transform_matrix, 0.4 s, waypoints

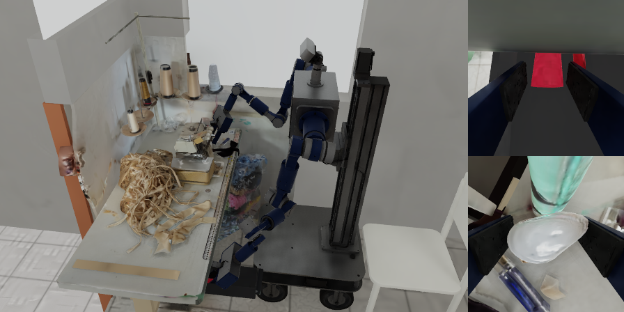R 501 -286 25, 41 20 -89, 42 -91 -1, 67. L 349 596 -69, 59 0 -81, 0 -100 0, 43. Camera 113 1616 1232, 12 -82 -56, -99 -14 0
right matrix: 0.810 0.422 0.408 0.501 0.372 -0.907 0.198 -0.286 0.453 -0.009 -0.891 0.025; gripper: 0.067
left matrix: 0.807 0.003 0.590 0.349 0.000 -1.000 0.005 0.596 0.590 -0.004 -0.807 -0.069; gripper: 0.043

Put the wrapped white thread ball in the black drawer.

right matrix: 0.811 0.420 0.408 0.501 0.372 -0.907 0.197 -0.285 0.453 -0.008 -0.892 0.025; gripper: 0.027
left matrix: 0.807 0.004 0.590 0.349 0.001 -1.000 0.006 0.597 0.590 -0.004 -0.807 -0.069; gripper: 0.038
